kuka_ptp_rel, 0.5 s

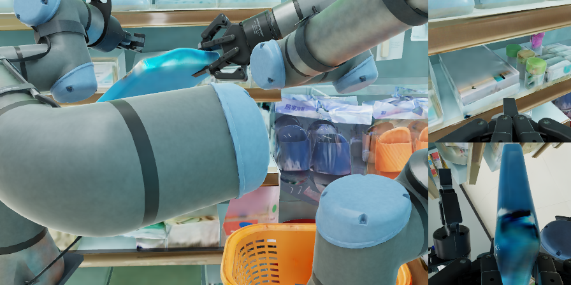R joints -50 -69 -140 -7 136 86, 265 20 1205, -3 91 -42, -40 -39 -83, 32. L joints -45 -25 -152 -37 39 27, 381 184 1215, 92 -18 -35, -19 -98 0, 0. Camera -553 -192 1367, 91 19 -36, 21 -98 0

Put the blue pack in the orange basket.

R: PTP_REL {A1 -1.60, A2 0.01, A3 1.24, A4 -4.55, A5 2.34, A6 -2.36}
R: GRIP(13.1)
L: PTP_REL {A1 1.10, A2 1.36, A3 0.23, A4 -2.46, A5 -0.87, A6 1.00}
